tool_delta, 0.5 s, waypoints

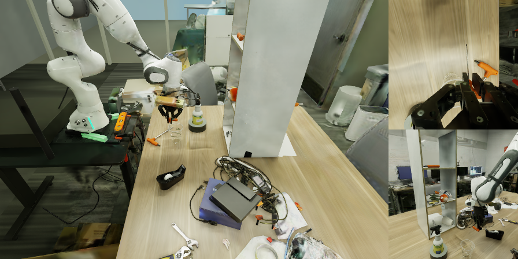R -134 653 963, -10 99 -3, -99 -10 12, 10. Camera 872, 0 59 80, 100 0 0

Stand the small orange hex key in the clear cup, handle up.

R448490502490454438490
